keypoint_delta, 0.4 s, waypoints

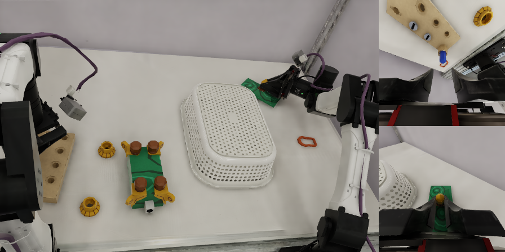R 396 680 911, -83 9 55, 55 7 83, 22. L -237 597 431, 2 100 1, 71 -1 -71, 53. Camera 731, 14 71 69, 98 -19 0

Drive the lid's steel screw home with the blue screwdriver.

R503501504516499525493494488 L500500500497500503503500497
